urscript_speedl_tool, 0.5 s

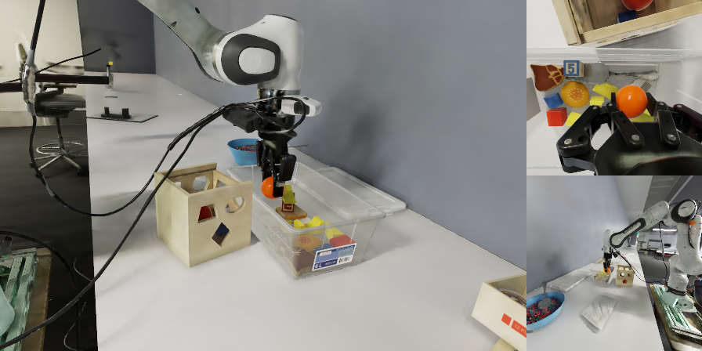R 36 296 735, 0 100 0, -44 0 90, 50. Camera 390, 2 34 94, 100 -5 0

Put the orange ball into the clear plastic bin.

speedl(in_tool([-0.001, 0.001, 0.083, 0.00, 0.00, 0.00]), a=5)
rq_move(210)
